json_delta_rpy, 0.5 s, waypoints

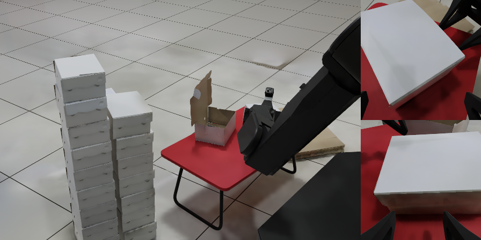R 406 -295 48, 52 77 -37, 82 -57 -1, 49. L 419 -167 78, 28 -73 -62, -93 -37 1, 100. Camera -272 1057 871, 58 -65 -49, -75 -66 -1

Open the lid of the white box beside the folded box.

{"right": {"position": {"x": 0.1, "y": 0.0, "z": 0.1}, "rotation": {"roll": 0.0, "pitch": -0.1, "yaw": 0.0}, "grip": 0.50}, "left": {"position": {"x": -4.3, "y": -5.5, "z": 11.4}, "rotation": {"roll": 0.4, "pitch": 0.1, "yaw": -0.6}}}
